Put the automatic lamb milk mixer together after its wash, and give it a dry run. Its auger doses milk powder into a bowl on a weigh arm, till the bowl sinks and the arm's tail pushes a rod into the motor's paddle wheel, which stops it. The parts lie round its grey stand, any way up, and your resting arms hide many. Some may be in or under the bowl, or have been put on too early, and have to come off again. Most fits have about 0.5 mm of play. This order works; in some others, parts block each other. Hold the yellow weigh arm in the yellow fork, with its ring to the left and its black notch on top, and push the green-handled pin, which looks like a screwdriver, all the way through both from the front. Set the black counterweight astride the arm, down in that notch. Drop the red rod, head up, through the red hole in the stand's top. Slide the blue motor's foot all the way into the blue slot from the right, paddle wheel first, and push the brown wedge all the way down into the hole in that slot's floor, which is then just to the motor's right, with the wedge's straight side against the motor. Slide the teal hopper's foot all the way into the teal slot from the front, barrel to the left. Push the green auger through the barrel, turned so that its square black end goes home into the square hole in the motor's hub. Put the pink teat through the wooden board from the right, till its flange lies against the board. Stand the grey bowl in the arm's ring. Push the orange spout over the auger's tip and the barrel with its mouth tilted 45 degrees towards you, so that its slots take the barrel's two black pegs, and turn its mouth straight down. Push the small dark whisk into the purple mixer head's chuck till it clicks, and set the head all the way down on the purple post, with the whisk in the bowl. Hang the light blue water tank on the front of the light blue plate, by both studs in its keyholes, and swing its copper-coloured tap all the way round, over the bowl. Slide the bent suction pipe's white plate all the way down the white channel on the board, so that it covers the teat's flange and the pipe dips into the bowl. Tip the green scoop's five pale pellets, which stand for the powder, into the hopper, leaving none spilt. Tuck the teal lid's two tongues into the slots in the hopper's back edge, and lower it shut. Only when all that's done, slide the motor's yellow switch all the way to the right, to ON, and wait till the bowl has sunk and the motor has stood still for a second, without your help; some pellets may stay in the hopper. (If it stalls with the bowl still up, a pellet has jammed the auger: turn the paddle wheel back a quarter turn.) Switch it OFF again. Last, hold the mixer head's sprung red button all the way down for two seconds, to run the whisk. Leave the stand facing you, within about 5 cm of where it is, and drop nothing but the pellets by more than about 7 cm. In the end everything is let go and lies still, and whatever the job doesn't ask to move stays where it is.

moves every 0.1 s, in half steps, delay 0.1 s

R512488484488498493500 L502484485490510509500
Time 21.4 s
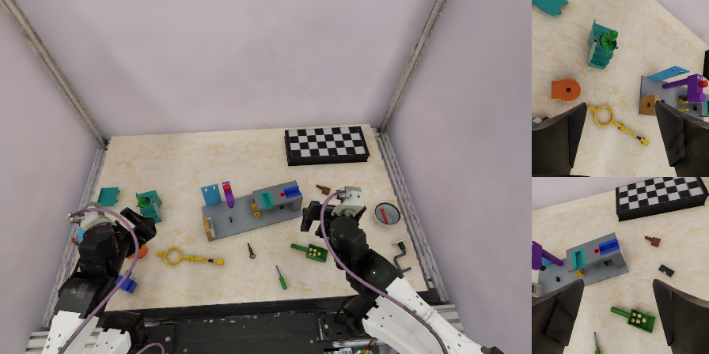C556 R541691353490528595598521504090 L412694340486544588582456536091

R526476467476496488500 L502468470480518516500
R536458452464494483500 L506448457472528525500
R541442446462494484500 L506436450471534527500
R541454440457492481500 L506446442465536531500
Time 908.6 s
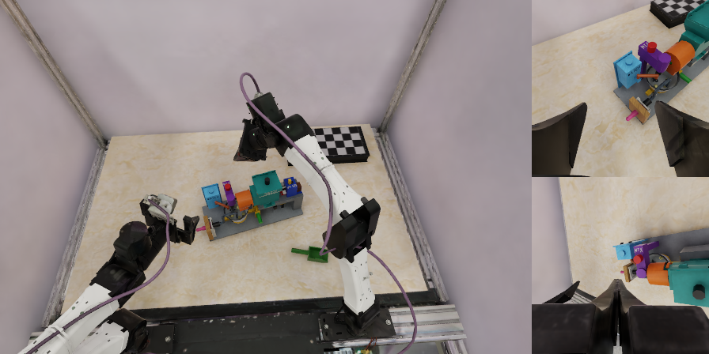C556 R479677386448573544583556506000 L441693354533523592594503465090

R456614478438532503500 L449480490478480452500
R463610480445528504500 L454480493480482454500
R470594482457522502500 L472486491485488463500
R478592481463518502500 L476488490485490465500
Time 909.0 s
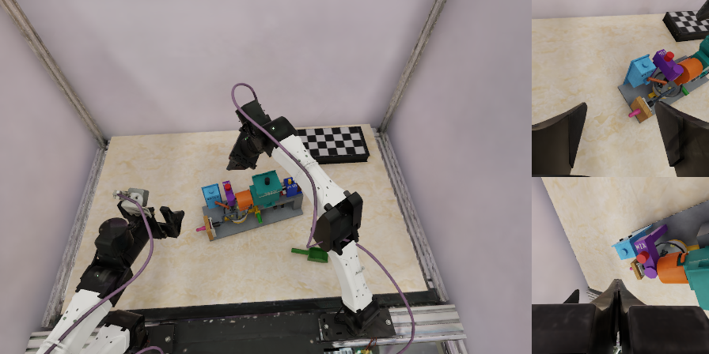C556 R474688385452581534580556481000 L430691354524524594596482480090

R482584487471514500500 L479486492488492466500
R481580491475510501500 L473484493490490467500
R484558494482508503500 L482482495494492473500
R484552496486506502500 L490484495495496476500
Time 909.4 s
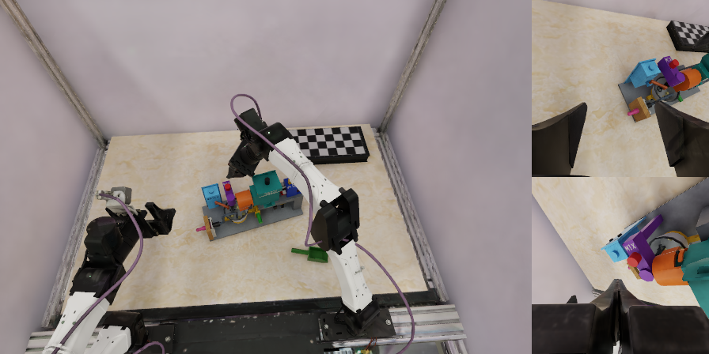C556 R474696383454584528579554469000 L424691353520526594594468489090

R488554493487504500500 L493484496496496478500
R490546493489502499500 L489482497498496480500
R490546493491500498500 L487482498499494482500
R491544492491500498500 L489482497499496482500
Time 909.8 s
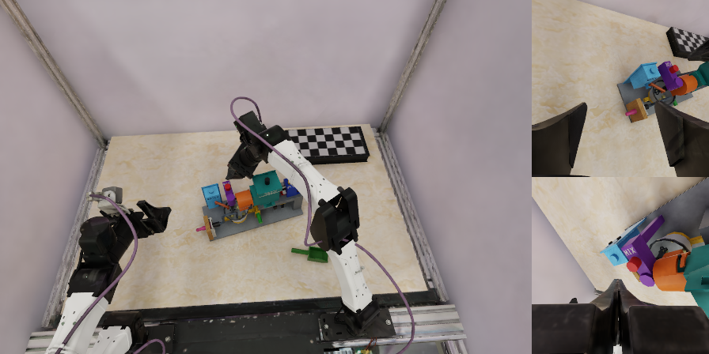C556 R473699384453584528578554467000 L422691353519527595591460493090

R491544492491500498500 L489482497499496482500
R493542490491500498500 L491484496499496484500
R493538490491500498500 L497484497499498488500
R493534490491500498500 L503484497500500492500
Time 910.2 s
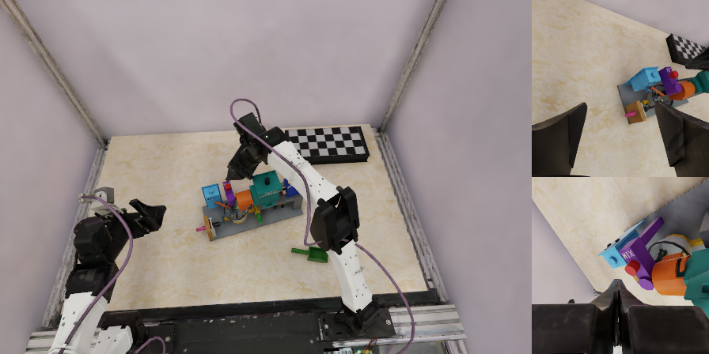C556 R473701384453584528578554467000 L419691353516527595589454497090

R493530490492500500500 L505484496500502494500
R493530490492500500500 L503484497
R493530490492500500500 L503484497
R495524489491500498500 L503484497
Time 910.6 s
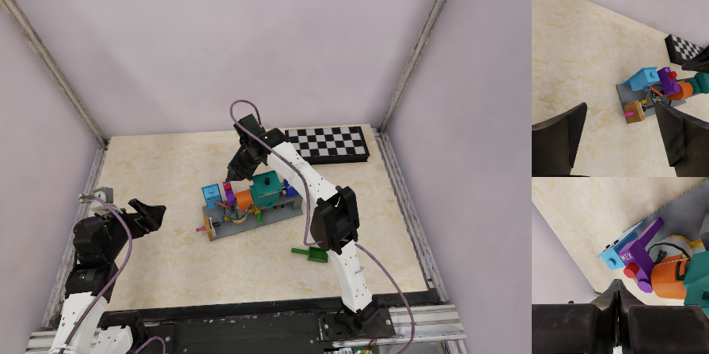C556 R472702384453584527578554467000 L419690353517527595588453498090

R494514493 L504486499
R494508495 L502492499
R497508497
R497508497
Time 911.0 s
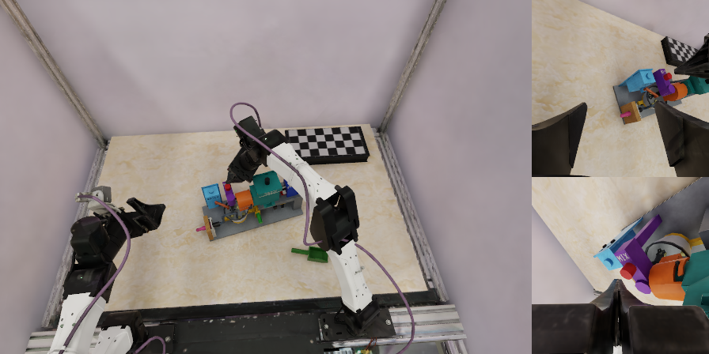C556 R472704383453585525577553465000 L420688353518526595587452497090

R497506497
R499502498
R499498498
R502496499
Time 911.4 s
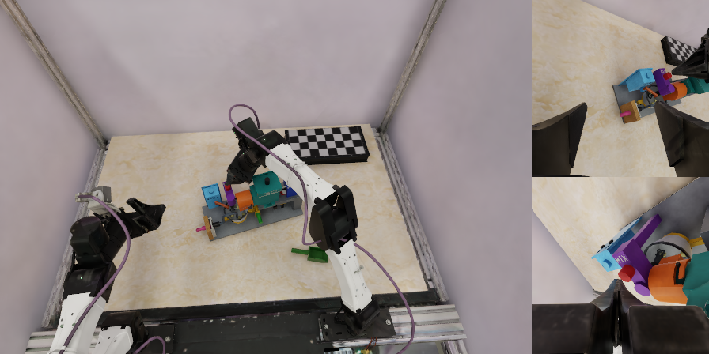C556 R472705383454585524578552465000 L420688352518526595587451497090

R502496499
R502496499
R502496499
R502496499
R502496499
R500496500
R501496502
R501494502
R501494502
R501496502
hold
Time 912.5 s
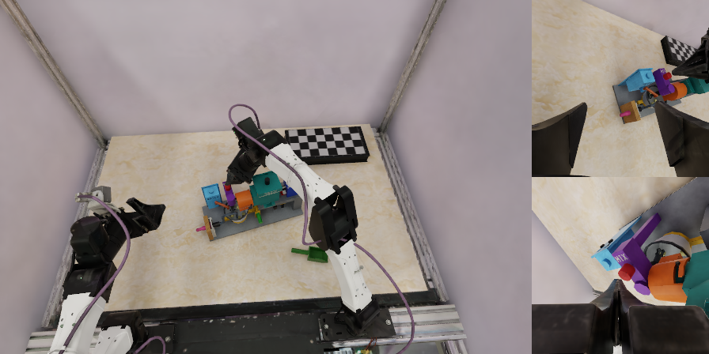C556 R472705383454585524578552465000 L420688352518526595587451497090

hold
R498504499
R494508495502500501500
R493512496
R492516494
R495514497
R498510501
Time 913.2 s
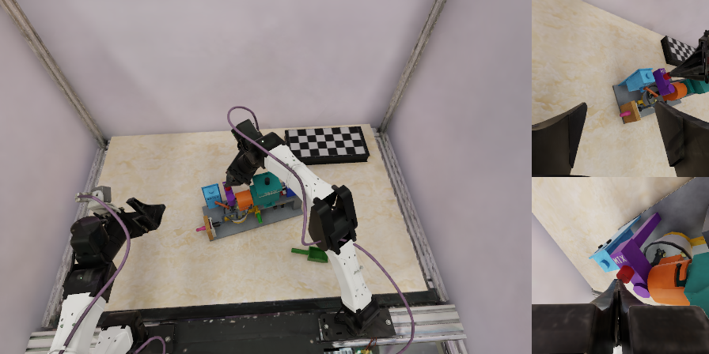C556 R471707382454586523578552465000 L420688352518526595587451497090

R501508502507502502500
R501508502
R505516496503502497500
R509522495498500494500
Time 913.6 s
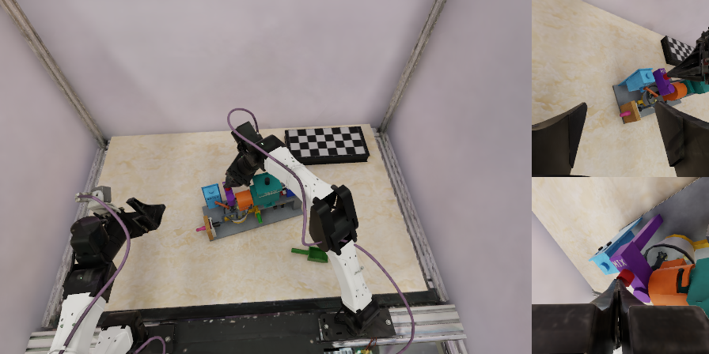C556 R470708382453585524577553465000 L420688352518526595587451497090

R514532492497500490500
R518540491494500487500
R518540491494500487500
R519546488494502485500
R521552487491502484500
R525556486491502482500
R527562484491502482500
R528568483488502481500
R530572483487502479500
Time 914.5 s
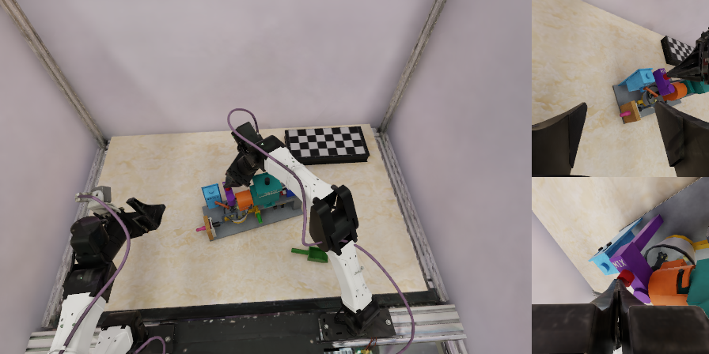C556 R470708382453585524577553465000 L420688352518526595587451497090

R530566483487502479500
R530564483489502478500
R530564483489502478500
R530564483487502479500
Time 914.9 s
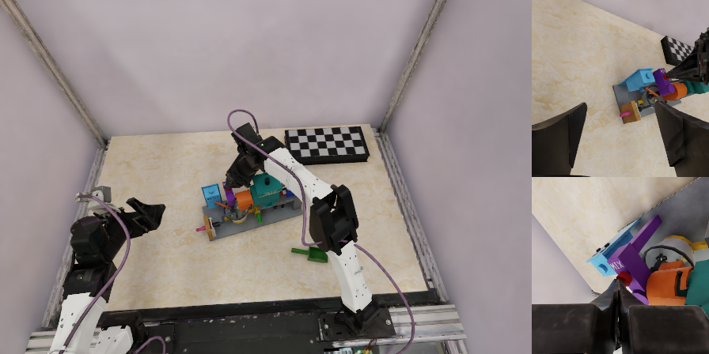C556 R470709382453585524577553465000 L420688352518526595587451497090

R530564483487502479500
R530564483487502479500
R528562483487502479500
R528560483490502480500
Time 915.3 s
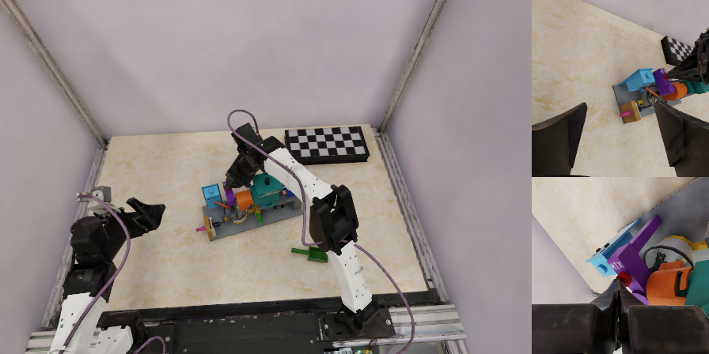C556 R470709382453585524577553465000 L420688352518526595587451497090

R527560486490502480500
R527560486490502480500
R527560486490502480500
R527560486490502480500
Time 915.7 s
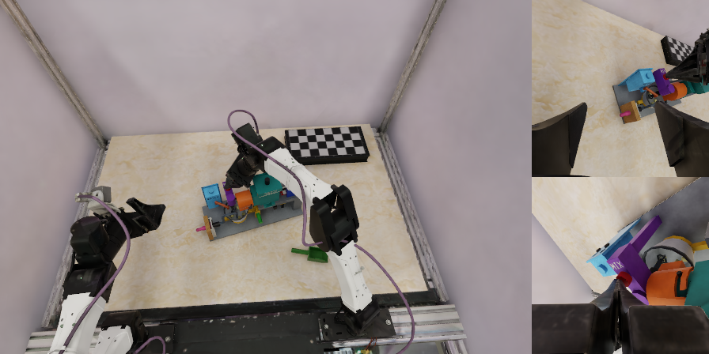C556 R470709382453585525577553465000 L420688352518526595587451497090

R527560486490502480500
R527560486490502480500
R529560485488502481500
R529560485488502481500
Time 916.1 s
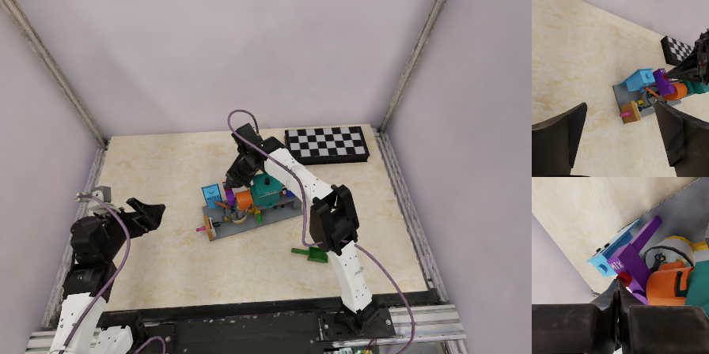C556 R470709382453585525577553465000 L420688352518526595587451497090

R529560485488502481500
R527560486488502481500
R527560486488502481500
R527560486490502480500
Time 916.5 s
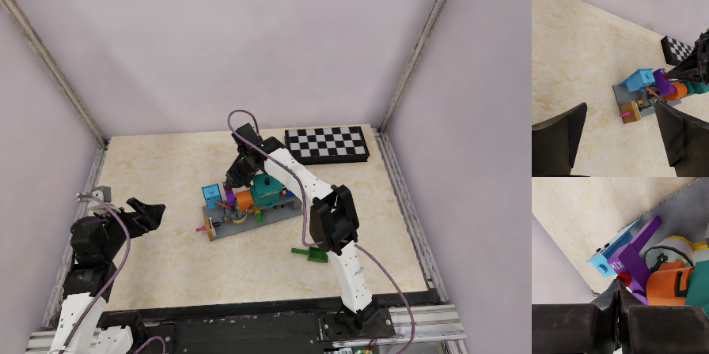C556 R470709382453585525577553465000 L420688352518526595587451497090

R527560486490502480500
R527560486490502480500
R527560486488502481500
R529560485488502481500
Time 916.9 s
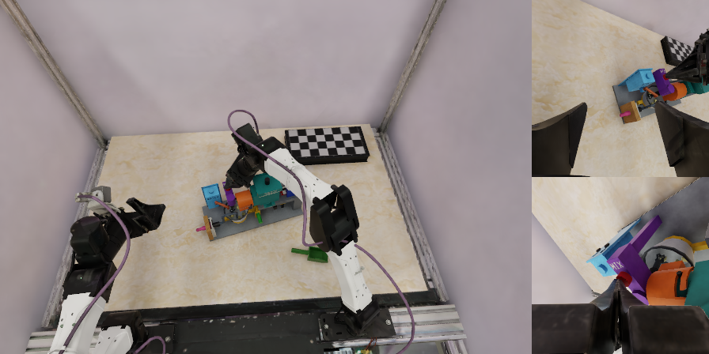C556 R470709382453585525577553465000 L420688352518526595587451497090

R527560486488502481500
R527560486490502480500
R527560486490502480500
R527560486488502481500
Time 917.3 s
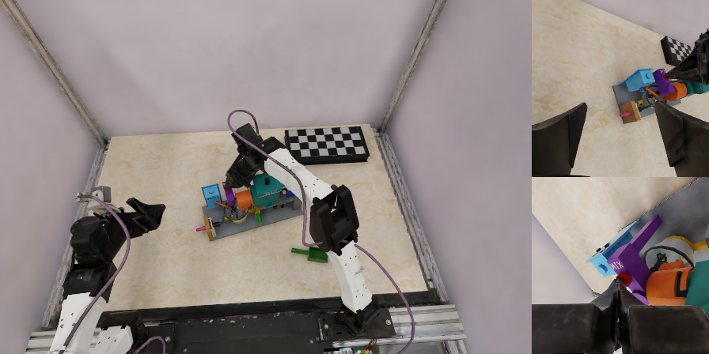C556 R470709382453585525577553465000 L420688352518526595587451497090

R527560486488502481500
R527560486488502481500
R527560486490502480500
R527560486490502480500
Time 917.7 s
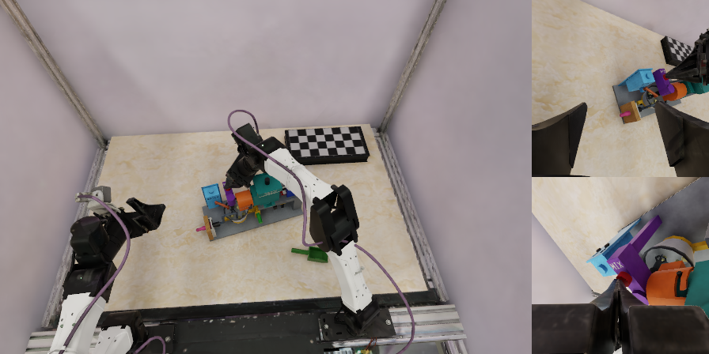C556 R470709382453585525577553465000 L420688352518526595587451497090

R527560486488502481500
R527560486488502481500
R527560486488502481500
R527560486490502480500
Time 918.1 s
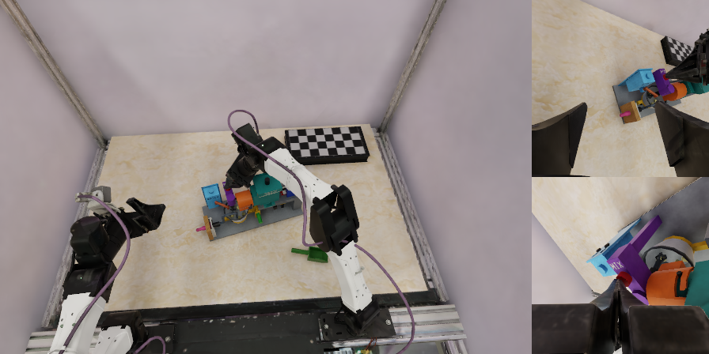C556 R470709382453585525577553465000 L420688352518526595587451497090

R527560486488502481500
R527560486488502481500
R527560486488502481500
R527560486490502480500
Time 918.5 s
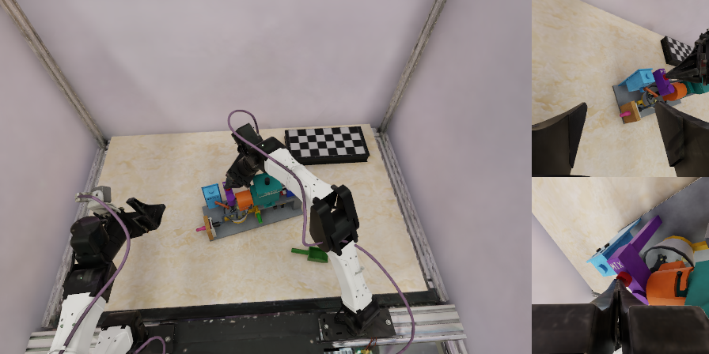C556 R470709382453585525577553465000 L420688352518526595587451497090

R527560486490502480500
R527560486488502481500
R527560486488502481500
R527560486487502479500
R527560486488502481500
R527560486488502481500
R527560486490502480500
R527560486490502480500
R527560486488502481500
R527560486487502479500
R527560486487502479500
R527560486488502481500
R527560486488502481500
R527560486488502481500
R527560486490502480500
R527560486488502481500
R527560486488502481500
R527560486488502481500
R527560486488502481500
R527560486488502481500
R527560486488502481500
R527560486488502481500
R523548487491500482500
R520538490492500486500
R518526491494500487500
R514516492495500489500
R511506495498500492500
R507496496498500494500
R504486499501500498500
R500474500502500501500
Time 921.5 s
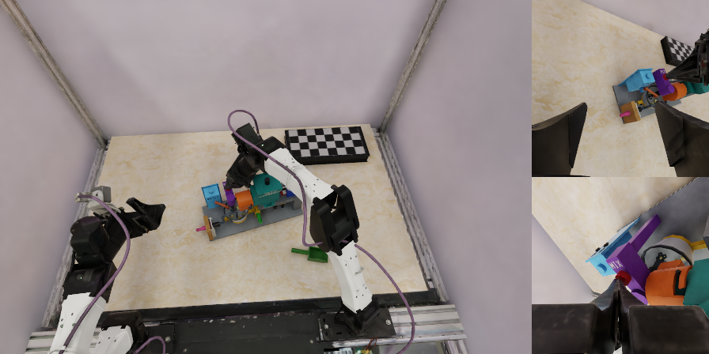C556 R471709382454585524578552465000 L420688353518526595587451497090

R496460501
R494446502505500503500
R494426502506500505500
R492412502506498507500
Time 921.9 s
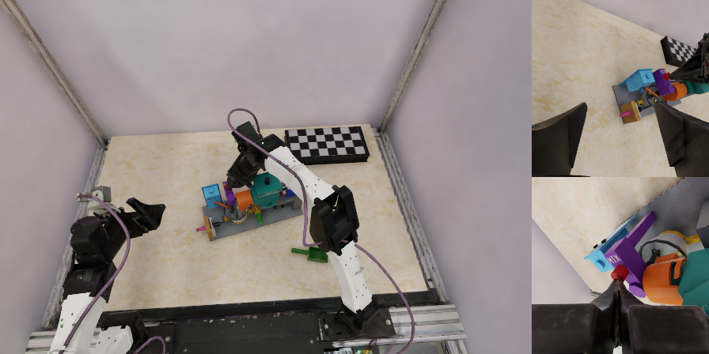C556 R472707381456587523579550464000 L420688353518526595587451497090

R490426503506498507500
R490446503506498507500
R494470500504498505500
R492480500502498506500
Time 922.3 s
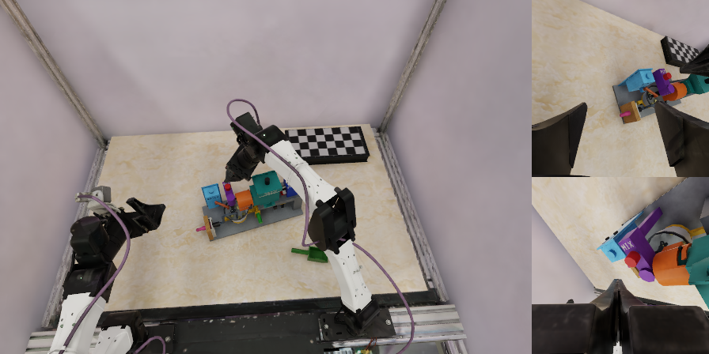C556 R472699381456586524579550464000 L420688353518526595587451497090

R488476503505498509500
R485472506507498510500
R486470508507498510500
R486470508507498510500
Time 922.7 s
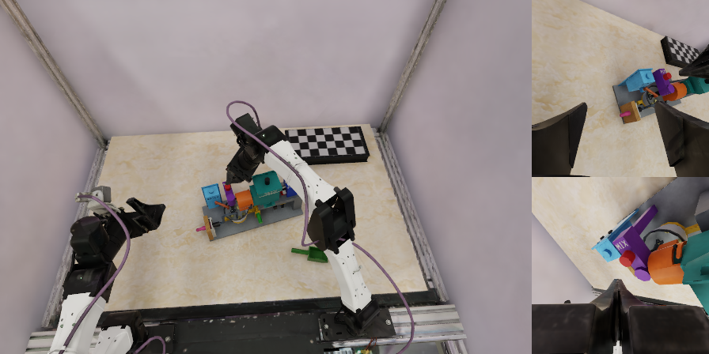C556 R473700380457587523579549463000 L420688353518526595587451497090

R488472508509498508500
R489484505506498507500
R494492500
R496494499
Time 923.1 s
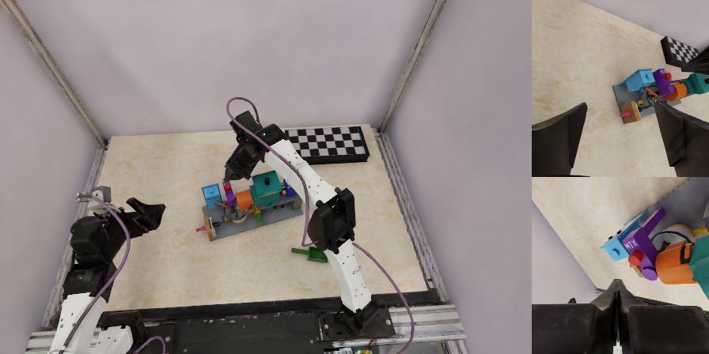C556 R471697382455585526578552465000 L420688353518526595587451497090

R499496498
R503498497
R503498497
R503500497
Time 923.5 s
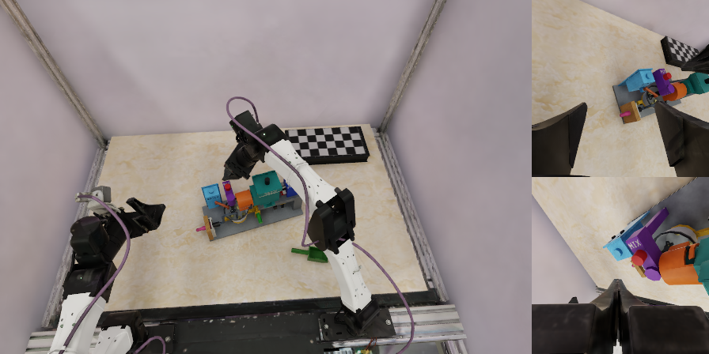C556 R471697382453585526577553466000 L420688353518526595587451497090

R503500497
R503500497
R503500497
R503500497
R503496497
R504496499
R502494499
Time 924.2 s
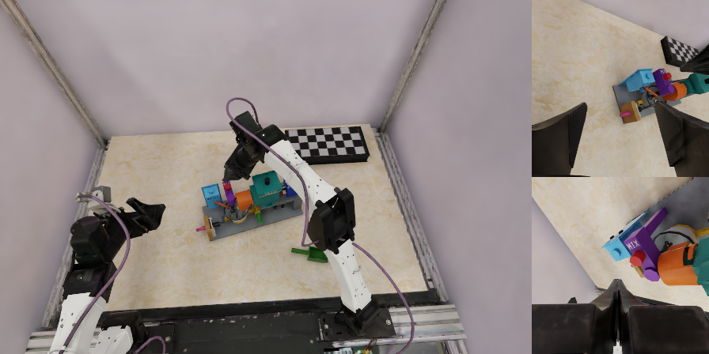C556 R471698382454585525578553466000 L420688353518526595587451497090

R502492499
R502494499
R502496499
hold
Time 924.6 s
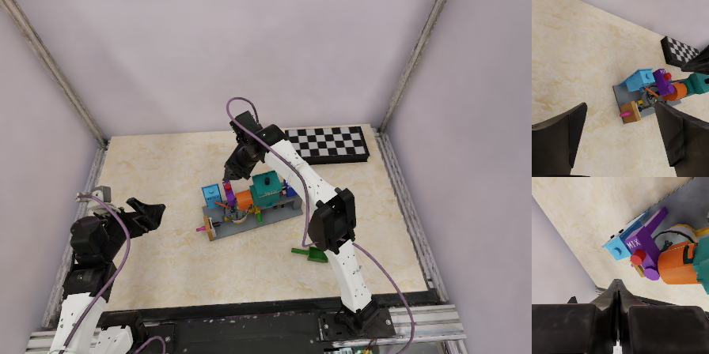C556 R471697382453585526578553466000 L420688353518526595587451497090

R520478496506502498540 L500500500500500500490
R538458495511502495540 L502500499500500500490
R542452494513502494540 L502500499500500500493
R553436495519502494540
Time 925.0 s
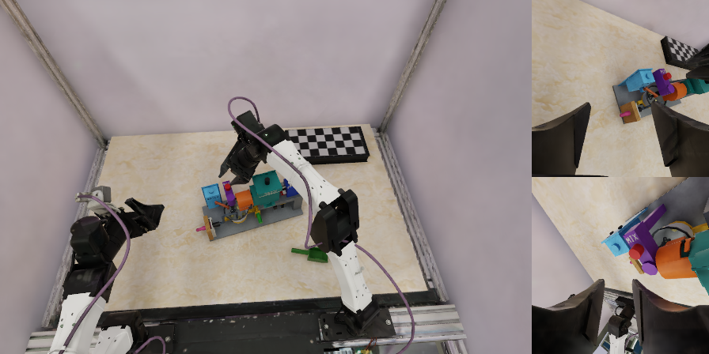C556 R472694380453584527578554468040 L420688353518526595587451497081

R562442492520504490538
R562458492517504487525
R570460496520504484500
R577464498522506483500
